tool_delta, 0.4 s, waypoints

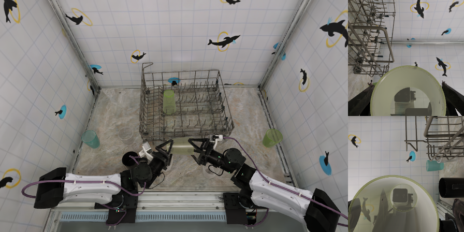R 60 730 350, -87 2 50, 1 100 -1, 95. L -26 724 349, 56 1 83, 0 -100 1, 64. Camera 971, -1 82 57, 100 2 0

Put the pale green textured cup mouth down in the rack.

R552512484489500501501 L510495536510487514495
